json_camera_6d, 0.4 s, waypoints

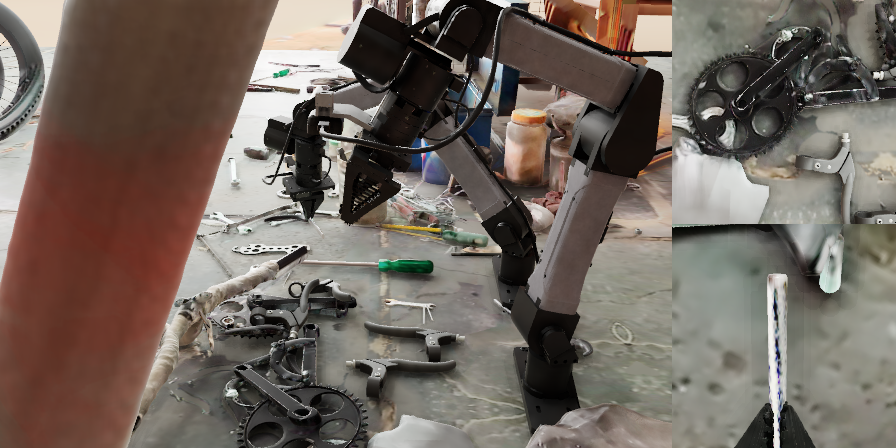R -62 -20 1533, -3 82 57, 93 -18 31, 5. L 22 -30 851, -46 80 37, 10 -37 92, 94. Camera 612, 0 -92 -38
{"right": {"position": [-0.062, -0.020, 1.533], "rotation": [-0.359, -0.540, 0.761, 0.933, -0.182, 0.311], "gripper": 0.005}, "left": {"position": [0.022, -0.030, 0.851], "rotation": [-0.881, -0.464, -0.094, 0.097, -0.372, 0.923], "gripper": 0.094}}

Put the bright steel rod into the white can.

{"right": {"position": [-0.019, -0.198, 1.493], "rotation": [-0.285, -0.881, 0.377, 0.923, -0.148, 0.354], "gripper": 0.000}, "left": {"position": [0.022, -0.030, 0.851], "rotation": [-0.880, -0.465, -0.094, 0.097, -0.372, 0.923], "gripper": 0.094}}
